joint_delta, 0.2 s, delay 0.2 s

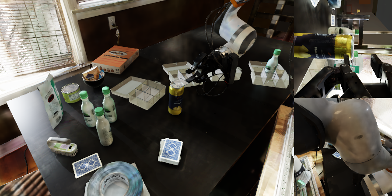R joints -52 44 7 -114 59 91 -68, 459 -129 159, 33 93 -14, 4 13 99, 41. Camera 195 495 546, 49 -63 -60, -80 -60 -3

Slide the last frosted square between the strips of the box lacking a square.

R518496511479519529496497
